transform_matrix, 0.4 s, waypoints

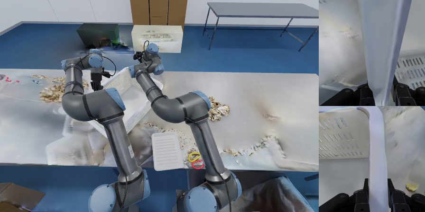R 867 151 228, 28 42 -87, 81 -59 -2, 25. L 664 454 184, -42 14 -90, -60 -79 16, 24. Camera -67 -30 923, 65 1 -76, 2 -100 1
right matrix: 0.518 0.809 0.277 0.867 0.693 -0.587 0.418 0.151 0.501 -0.024 -0.865 0.228; gripper: 0.025
left matrix: 0.682 -0.596 -0.423 0.664 -0.600 -0.787 0.143 0.454 -0.418 0.156 -0.895 0.184; gripper: 0.024

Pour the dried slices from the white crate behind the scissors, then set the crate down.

right matrix: 0.534 0.808 0.248 0.868 0.681 -0.585 0.440 0.152 0.500 -0.066 -0.863 0.209; gripper: 0.000
left matrix: 0.668 -0.591 -0.452 0.662 -0.589 -0.791 0.164 0.457 -0.454 0.156 -0.877 0.178; gripper: 0.000
